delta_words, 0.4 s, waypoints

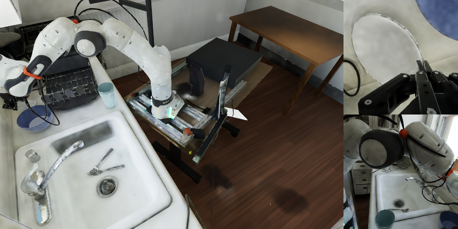R -868 791 766, -31 95 6, 4 8 -100, 4. Camera 864, 0 74 67, 100 0 0

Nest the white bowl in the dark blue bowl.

R right 75 up 95 near 57 tipaway 10 ccw 16 tipleft 12 close 4
